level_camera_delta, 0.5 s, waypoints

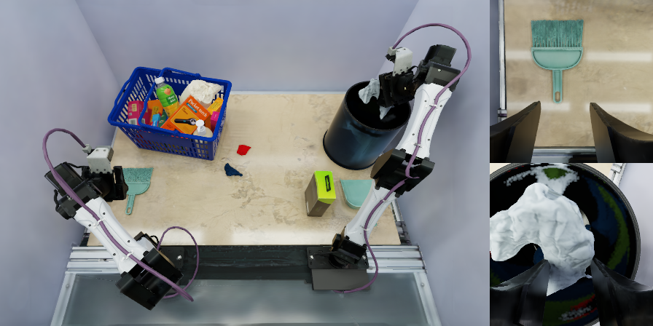R 473 688 625, -15 75 64, 94 -10 34, 47. L -398 786 348, -1 71 71, 100 0 1, 55. Camera 978, 1 88 48, 100 -1 0

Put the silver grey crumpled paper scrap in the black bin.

R509516492494499503496 L500500500500500500500
